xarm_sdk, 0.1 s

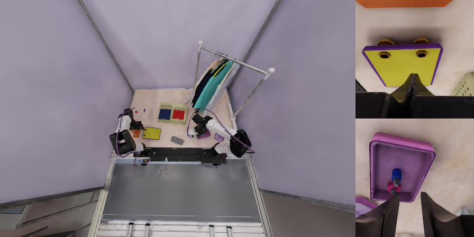R 186 -202 71, 5 6 -100, 87 48 7, 30. L 203 340 77, 3 -3 -100, 100 -6 4, 0. Camera -164 -15 962, 47 3 -88, 1 -100 -3
right.set_servo_cartesian([185.9, -201.6, 71.0, 176.1, -1.5, 119.0])
right.set_gripper_position(277)
left.set_servo_cartesian([203.1, 339.8, 76.8, 177.9, 1.6, 86.3])
left.set_gripper_position(0)

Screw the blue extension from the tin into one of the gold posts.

right.set_servo_cartesian([176.4, -222.3, 54.6, 180.3, 0.2, 118.0])
right.set_gripper_position(274)
left.set_servo_cartesian([193.3, 343.6, 67.6, 180.9, 0.7, 87.0])
